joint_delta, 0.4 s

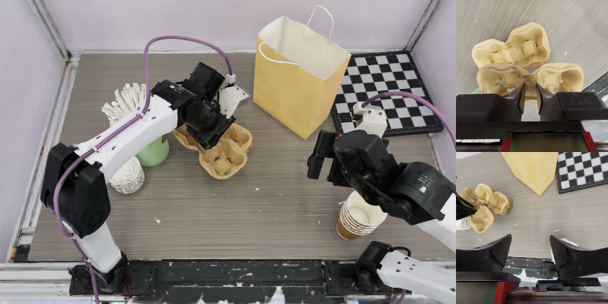R joints 46 48 61 -59 30 42, 194 -193 246, 78 9 -62, -3 -98 -19, 87. L joints -36 98 85 -51 6 13, 308 70 152, 29 -34 -89, -77 -64 0, 24. Camera -176 23 951, 49 0 -87, 0 -100 -1

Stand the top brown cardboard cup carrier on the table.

L456401374528561600489
